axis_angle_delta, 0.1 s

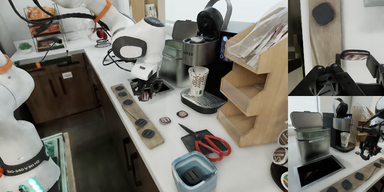R 470 96 78, -3 32 -95, 99 -11 -7, 45. Camera 206 -551 478, 32 81 -49, 91 -42 -9

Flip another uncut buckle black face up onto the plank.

position: -2.6 0.4 -0.1; rotation: 0.98 -0.18 0.06 21.5; gripper: 0.4
